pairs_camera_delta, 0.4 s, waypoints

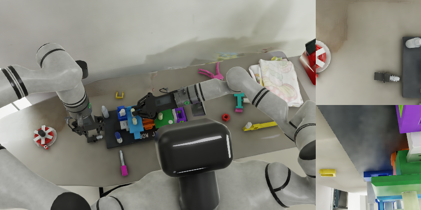R -72 18 865, -93 26 25, 12 87 -47, 12. L -193 80 794, 0 48 88, 97 -19 11, 29. Camera 870, 0 -48 -88

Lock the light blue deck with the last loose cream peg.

R: position x=+0 y=+3 z=+6 rotation rx=-0.2 ry=-0.1 rz=+0.1 grip=-12 | L: position x=+0 y=+0 z=+0 rotation rx=+0.0 ry=+0.0 rz=+0.0 grip=+1
